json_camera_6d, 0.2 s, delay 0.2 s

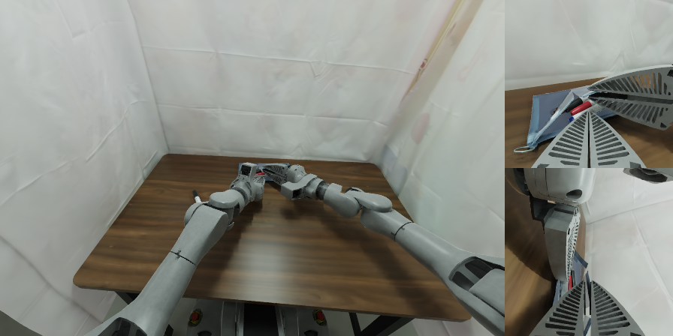R 56 2 818, -69 -30 66, 1 -91 -41, 8. L 33 43 827, 33 -19 93, 93 22 -29, 0. Base. Camera 567, 0 -78 -62
{"right": {"position": [0.056, 0.002, 0.818], "rotation": [-0.721, 0.275, -0.636, 0.010, -0.914, -0.406], "gripper": 0.008}, "left": {"position": [0.033, 0.043, 0.827], "rotation": [0.153, -0.956, -0.250, 0.932, 0.224, -0.286], "gripper": 0.000}, "base": [0.000, 0.000, 0.000]}

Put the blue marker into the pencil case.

{"right": {"position": [0.056, 0.002, 0.818], "rotation": [-0.722, 0.274, -0.636, 0.011, -0.913, -0.407], "gripper": 0.002}, "left": {"position": [0.028, 0.038, 0.833], "rotation": [0.148, -0.956, -0.254, 0.936, 0.218, -0.275], "gripper": 0.000}, "base": [0.000, 0.000, 0.000]}
